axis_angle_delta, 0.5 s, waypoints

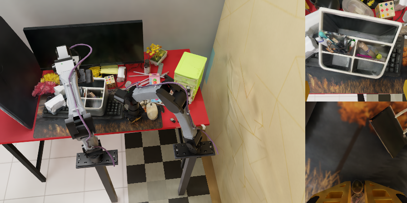R 209 48 12, 4 2 -100, 47 -88 0, 9. L 276 293 304, 46 -1 -89, 1 -100 2, 93. Camera -558 24 1265, 57 -6 -82, -10 -99 0

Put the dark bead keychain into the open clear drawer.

right position: 0.0 -0.1 3.7; rotation: -0.82 0.57 0.02 0.2; gripper: 0.0
left position: 0.0 0.0 0.0; gripper: 9.3
